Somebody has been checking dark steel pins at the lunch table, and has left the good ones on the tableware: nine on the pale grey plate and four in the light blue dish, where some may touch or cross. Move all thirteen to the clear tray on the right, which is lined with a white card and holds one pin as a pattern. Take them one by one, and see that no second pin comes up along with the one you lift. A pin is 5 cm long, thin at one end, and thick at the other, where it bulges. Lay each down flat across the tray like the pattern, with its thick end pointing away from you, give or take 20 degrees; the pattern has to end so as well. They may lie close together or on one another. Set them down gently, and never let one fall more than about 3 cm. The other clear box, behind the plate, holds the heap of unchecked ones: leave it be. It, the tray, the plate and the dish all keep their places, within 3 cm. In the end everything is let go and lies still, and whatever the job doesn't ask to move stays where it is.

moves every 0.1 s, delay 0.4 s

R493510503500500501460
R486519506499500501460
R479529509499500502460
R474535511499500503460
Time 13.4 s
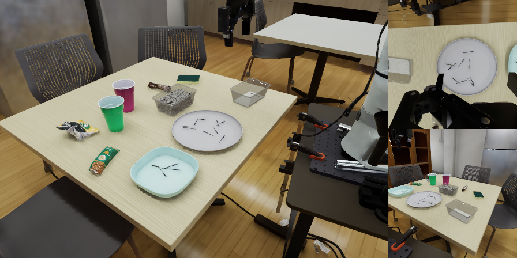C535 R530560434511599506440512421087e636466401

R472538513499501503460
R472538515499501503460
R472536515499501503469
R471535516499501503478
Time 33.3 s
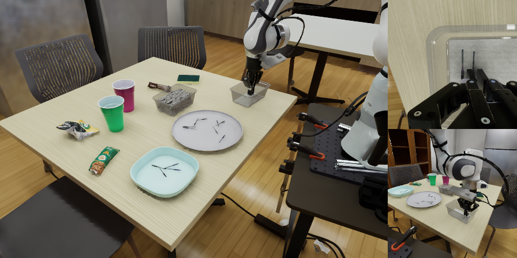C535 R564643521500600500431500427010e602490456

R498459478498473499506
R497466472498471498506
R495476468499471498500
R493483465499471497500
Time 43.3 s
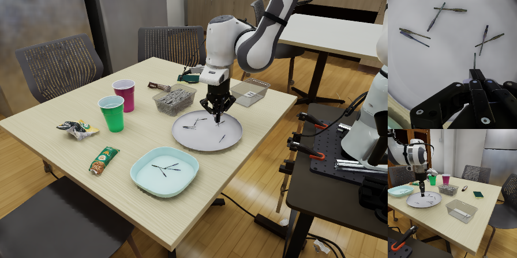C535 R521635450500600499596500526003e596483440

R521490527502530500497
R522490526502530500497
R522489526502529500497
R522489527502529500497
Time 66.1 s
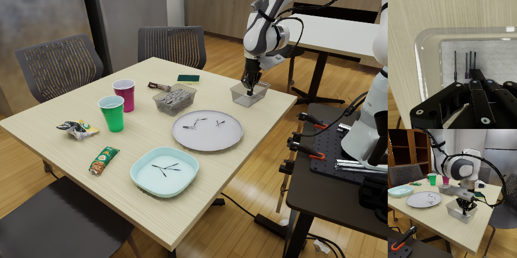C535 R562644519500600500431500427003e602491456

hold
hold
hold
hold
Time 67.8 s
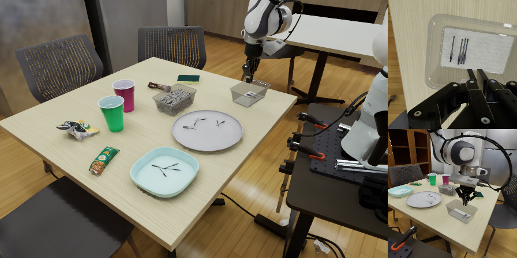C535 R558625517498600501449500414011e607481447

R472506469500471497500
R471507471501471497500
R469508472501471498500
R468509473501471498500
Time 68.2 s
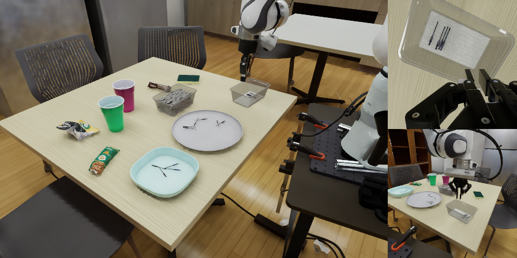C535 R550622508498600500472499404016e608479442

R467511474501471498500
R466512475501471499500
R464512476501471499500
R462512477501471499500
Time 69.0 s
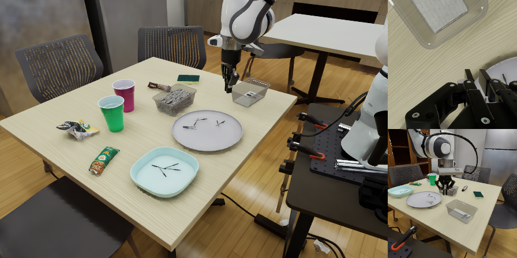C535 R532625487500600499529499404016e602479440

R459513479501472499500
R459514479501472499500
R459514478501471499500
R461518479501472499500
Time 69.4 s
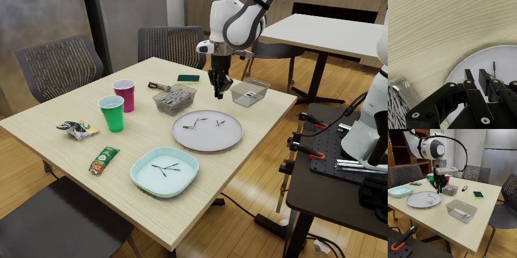C535 R521627477499600499559500419016e598482440

R463521481501473498500
R473518490501481498500
R478522494501483498500
R481524498501484498500
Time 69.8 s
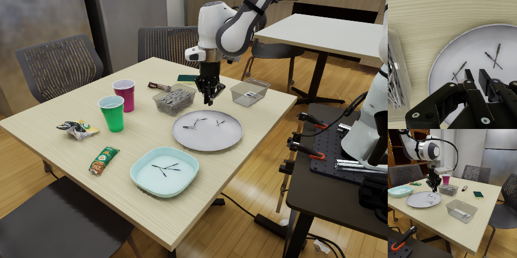C535 R512629469498600499577501436016e594484441

R485522500501487498500
R486523501501489498500
R488522503501491499500
R489521504501493499500
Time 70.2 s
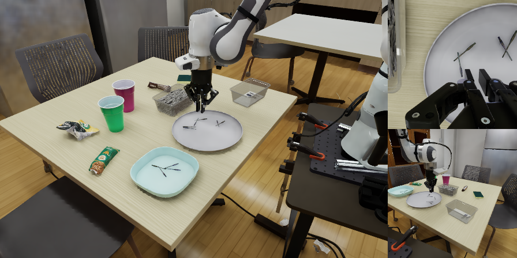C535 R505634463499600499590501456016e589489443

R490517505501495499500
R490516506502497500500
R491515507
R491516507
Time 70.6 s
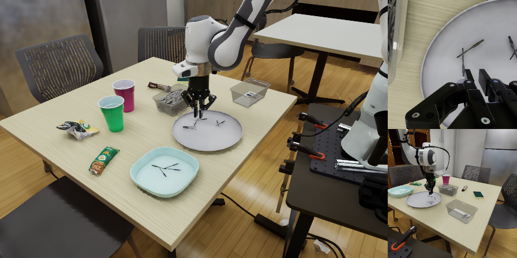C535 R503638461500600499593500464016e586492445

R492515507
R492515508
R492515508
R492512508
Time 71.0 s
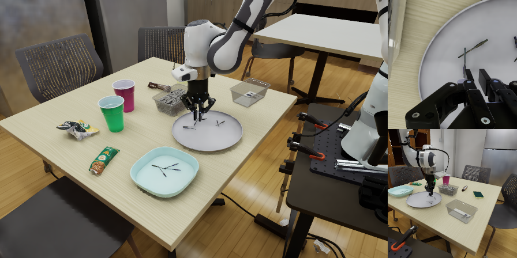C535 R503641461500600498594499467016e584494446

R492510508
R492509508
R492508508
R492508507
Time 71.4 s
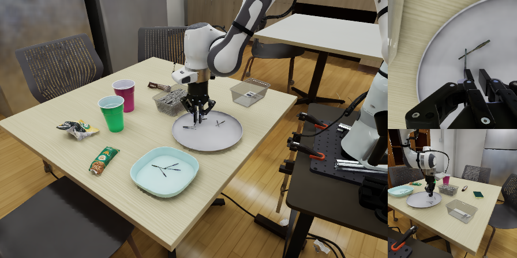C535 R503643461500600498594499467016e584495446

R493507506
R495505503
R497503502
hold
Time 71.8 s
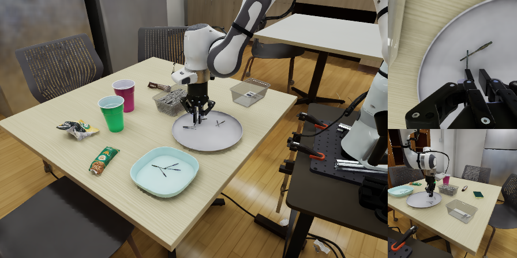C535 R502644462500600499595500468016e583496447

hold
R501498500
R501498499
R501498499
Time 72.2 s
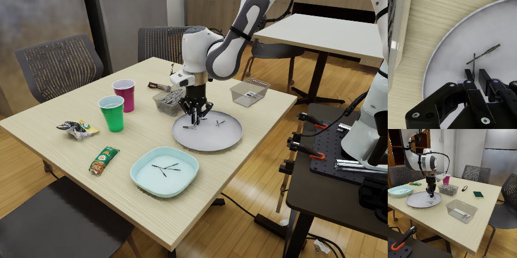C535 R501646463500600500594500467016e582498447

R502498499
R502498499
R502498499
R502498499
R502499499
R501499499
R501500500
R501500500500499500485
R501500500500499500485
R501500500500499500487
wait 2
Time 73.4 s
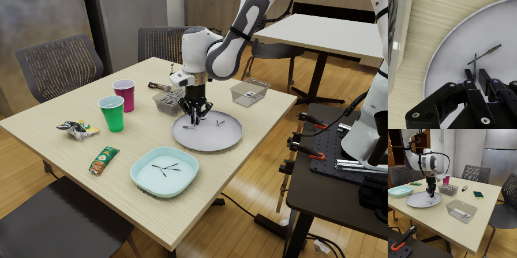C535 R501646463500600500594500467013e581498447

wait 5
R501494499
R501488499
R501480499
R501473499
R502471498
R504470498
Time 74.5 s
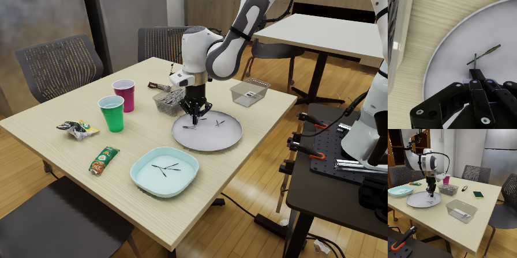C535 R501645463500600501595501468003e582497447

R506478497497501498497
R506486496497501498497
R506493495497501498497
R505497495497501498497
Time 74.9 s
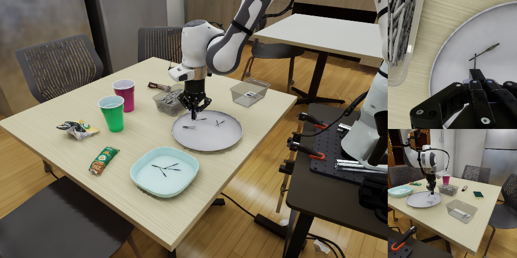C535 R499638464498600502595503469003e584494445

R504498495497501498497
R503498495497502498497
R502498497498501498497
R501498499
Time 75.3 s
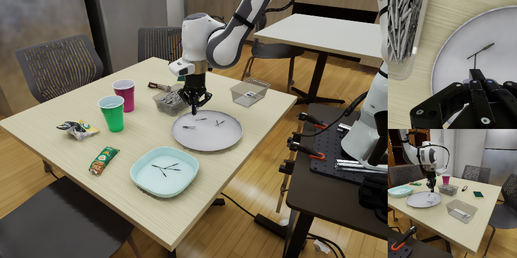C535 R500635464498600503595502469003e586492445

hold
R498499501
R498500501
R498500501
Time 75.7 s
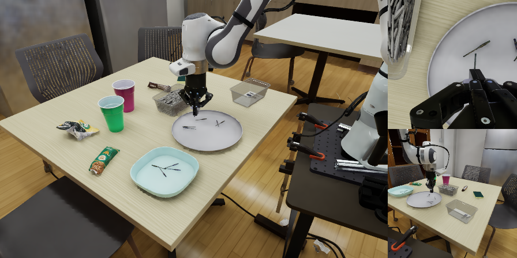C535 R501635462500600500595500468003e586492445

R498500501
R498500501
R498501500
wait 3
R508499508500507500497
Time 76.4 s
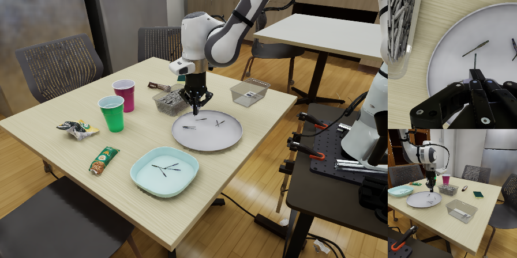C535 R501635463500600500595500468003e586492445

R517497516500514500497
R526495524500522500497
R534493528501526500497
R538490528501528500498
R539489526502529501497
R538488525502530501498
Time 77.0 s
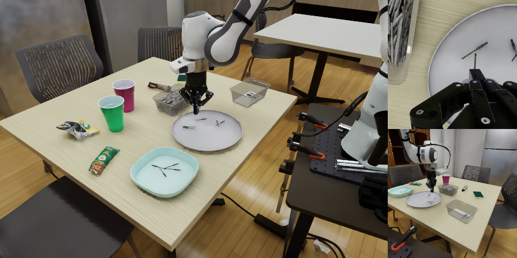C535 R502635465500600499592499462003e587491445

R538488525502530502498
R537488525502530502498
R537489525502530502498
R537489525503530502498
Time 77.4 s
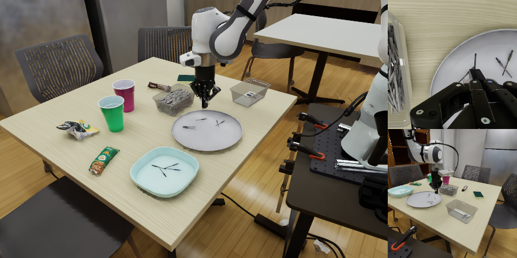C535 R511633474502600498579497439003e591489446

R536489525503529502497
R536489525503529501497
R536489525503530501498
R536489525503530501497
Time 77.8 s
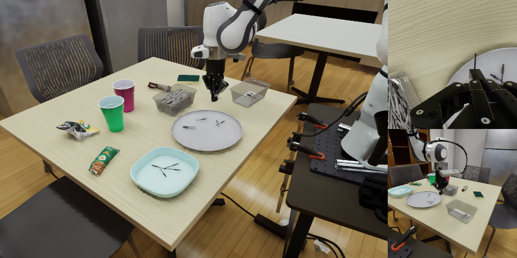C535 R521631482502600498559497419003e596485445

R536490525502530502498
R536490525502530502498
R536490526502530501497
R536490526503530501498
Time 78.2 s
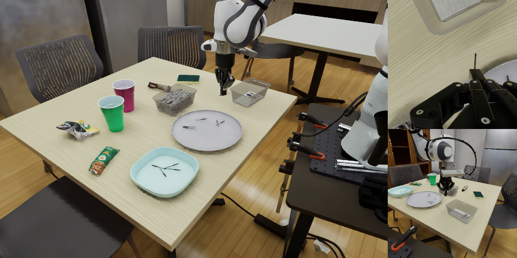C535 R530628491502600498534498406003e600483444

R536490525503530501498
R536490524502530501498
R536489524502530501498
R536491524502529500498
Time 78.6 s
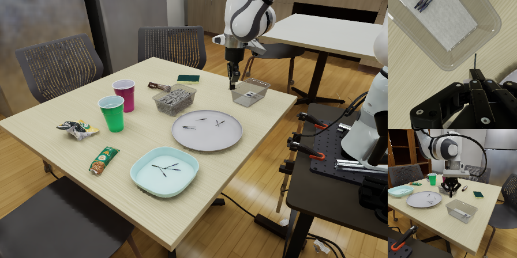C535 R540626499501600498507498400003e604481444

R536493524502529500498
R534502522501530500498
R533511520501530500498
R525522515501530499498
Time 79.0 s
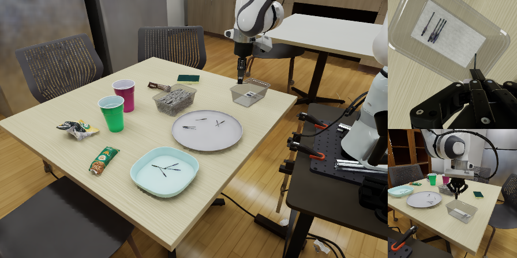C535 R549624508500600499479499402003e607480444

R518533511501529499498
R509530507502521500498
R503532506502516500498
R500529505503512500498
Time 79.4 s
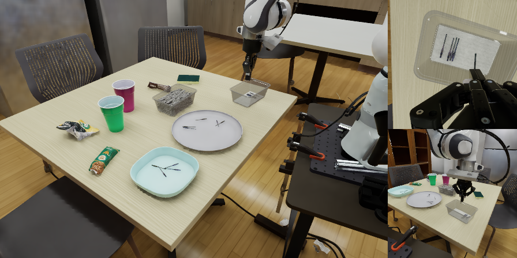C535 R560624515500600498450499414003e608480446

R499523506503509500498
R498522506503506501498
R499520507503505501498
R499519507503504500498
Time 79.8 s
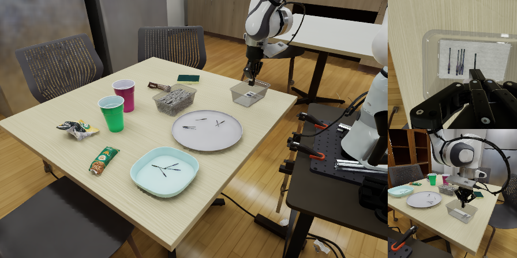C535 R562632515501600498435499424003e606483449

R500515507502503500498
R499513507502503500498
R499512508503503500498
R500513507503502500498
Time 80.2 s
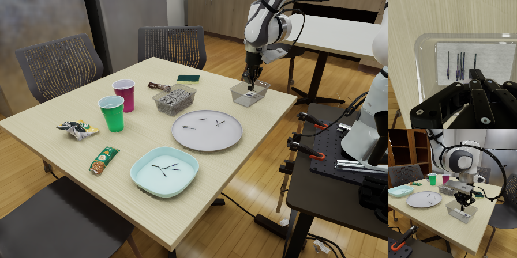C535 R562638515500600498433499426003e604486452

R500512507503502500498
R500512506503502500498
R500511507503502500498
R500509507503502500498
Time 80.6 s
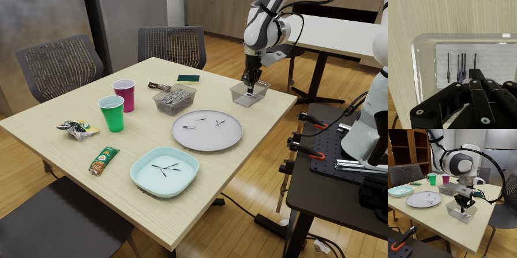C535 R562640515500600498433499426003e603487453

R500507507503502500498
R501505506503502500498
R501504506503502500498
R501504505
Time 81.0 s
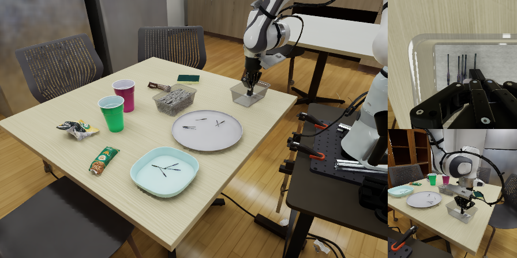C535 R562642515500600498433499426003e603489455

R501503503
hold
hold
hold
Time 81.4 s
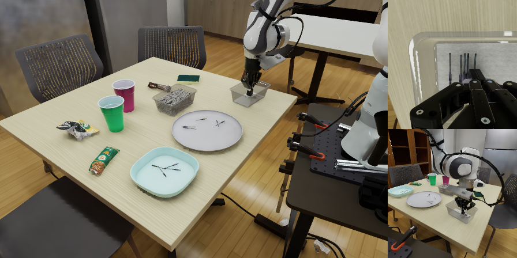C535 R562643517500600499432500427003e602490455

hold
hold
R500499500500500500514
R500499499500500500507
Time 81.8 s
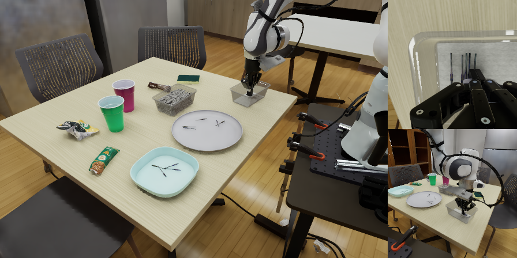C535 R562644517500600500431500427003e601490455

R501499499500500500506
hold
hold
hold
hold
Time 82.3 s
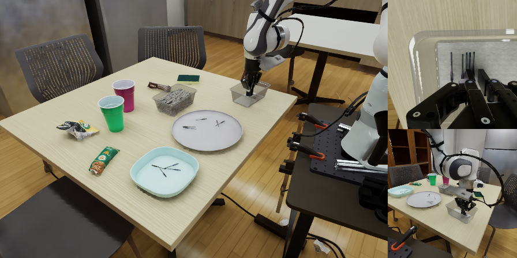C535 R562644517500600500431500427013e602490455

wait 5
R500486499
R500473499
R500460498499506500500
R502452495499513499500
R500451491498519499500
R498454487498524499500
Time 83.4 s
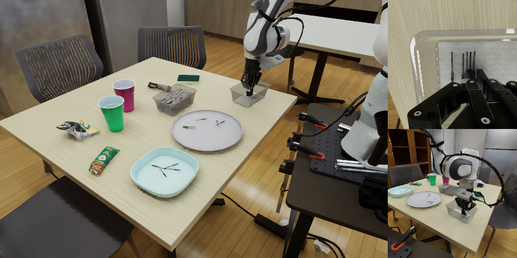C535 R562643518500600501431501427010e602489455

R490463479498526500506
R483470474498527500506
R477482468497528500505
R474490466497529500500
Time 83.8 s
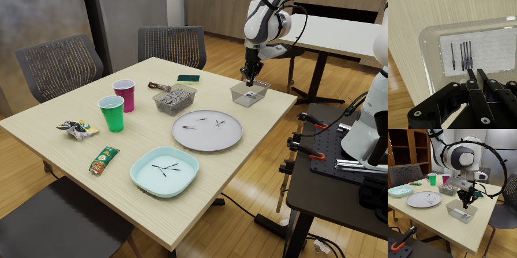C535 R561630519500600502421501439010e605483448

R473498466497529501500
R473502467497529501500
R474504469498529501500
R473504470498529501500
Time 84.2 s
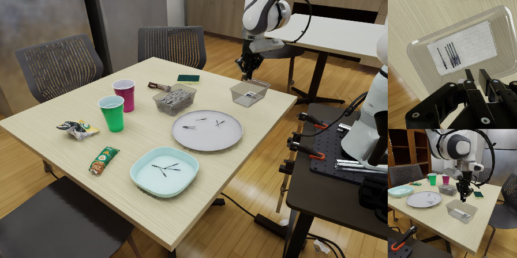C535 R556623514500600502409501460016e606479442

R472505471498529501500
R471506472499529501500
R471508473499529501500
R471509474499529501500
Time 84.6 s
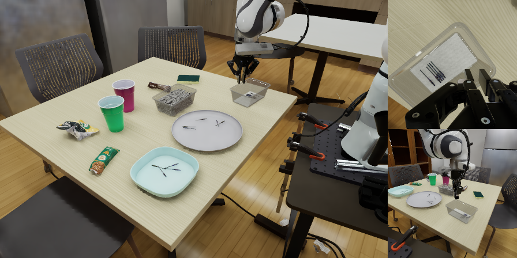C535 R547623504501600501400501491016e602479438

R470511474499529501500
R470511475499529501500
R469511476499529501500
R468511477499529501500
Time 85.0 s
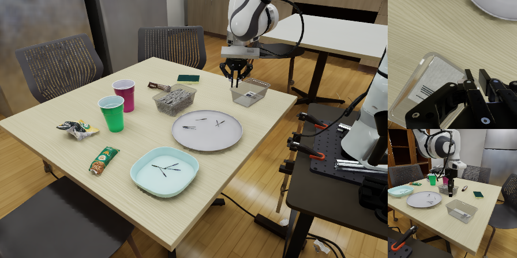C535 R540624497501600501401501516016e599479436

R467511478499529501500
R465511478499529501500
R465511478499529500500
R465511478499529500500
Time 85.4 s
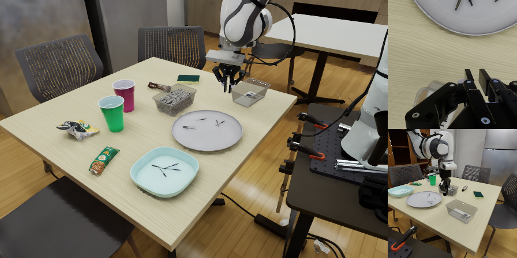C535 R531626488501600501411500546016e594480432

R465512478499529500500
R465514478499529500500
R467517478499529500500
R468521479499529500500
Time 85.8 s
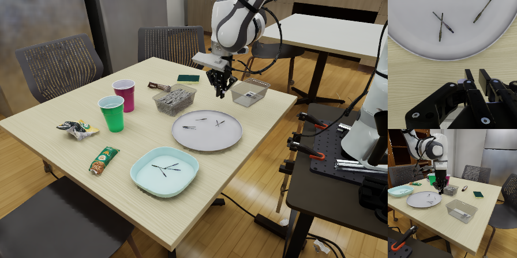C535 R523628481500600501428500569016e590482429

R471525483499528500500
R475528487499526500500
R481524493499519500500
R485523497500514501500
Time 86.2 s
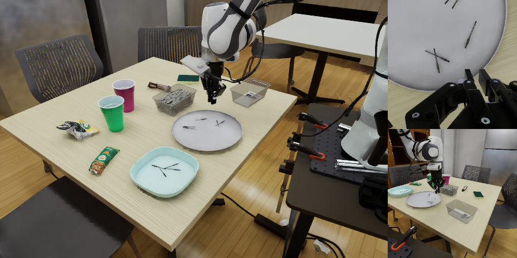C535 R516630474500600501448500585016e585484426

R488521499500511501500
R489519499500509501500
R490515499499507501500
R490513499499505501500
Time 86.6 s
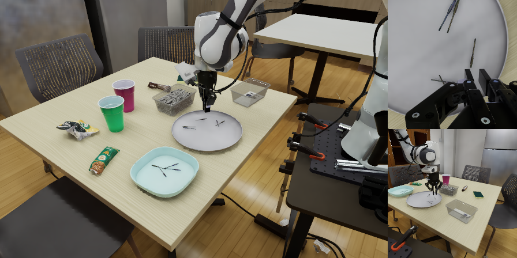C535 R511637469501600500470500595016e579488424

R491513500499503501500
R491513499
R492512499
R491512498
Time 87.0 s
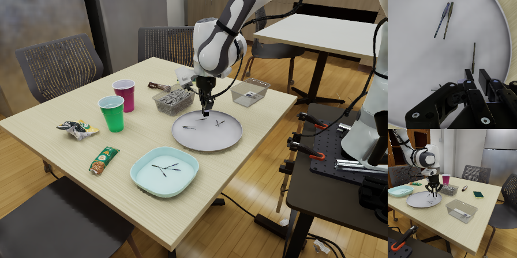C535 R510641470501600500477500597016e576491424

R491512498
R491510498
R491508497
R491507497
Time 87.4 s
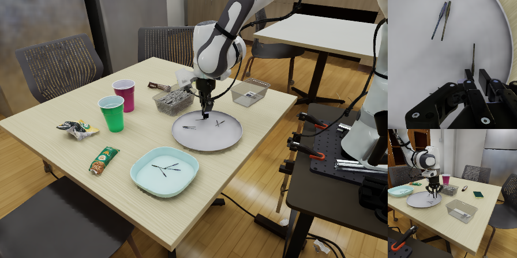C535 R510643470501600501477500597016e575492425

R491506497
R491505496
R491505496
R492505497
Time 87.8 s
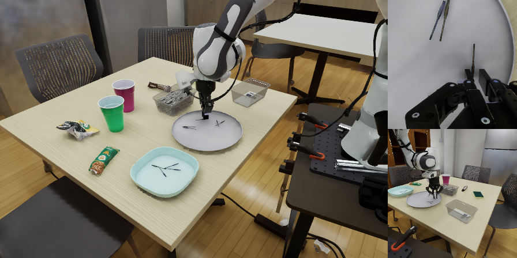C535 R510644470501600501478499597016e574493425

R495504498
R497502499
hold
hold
